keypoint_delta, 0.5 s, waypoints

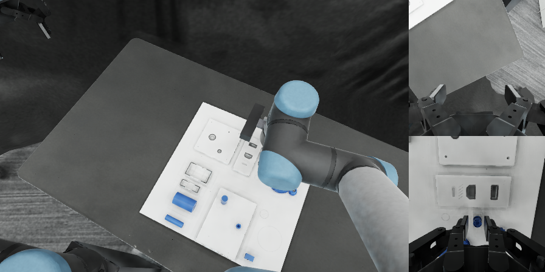R 170 723 285, 0 100 0, 44 0 90, 25. L -344 403 388, 0 100 -1, -83 -1 -56, 85. Camera 766, 0 90 43, 100 0 0

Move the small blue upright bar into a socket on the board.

R503476503501499500501499500 L500500500503500503496500498
